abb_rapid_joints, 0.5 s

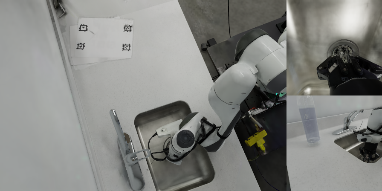R joints 1 43 10 -115 -19 158 -65, 566 122 -166, 0 0 -100, -100 0 0, 29. Camera 762 191 1193, -11 -27 -96, -93 38 0
MoveAbsJ [0.5,43.5,9.9,-115.3,-18.5,158.0,-64.9], vmax, fine, tool0;
g_MoveTo 28.9;

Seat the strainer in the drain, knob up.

MoveAbsJ [-3.0,33.5,14.2,-119.5,-16.1,151.9,-66.9], vmax, fine, tool0;
g_MoveTo 48.5;
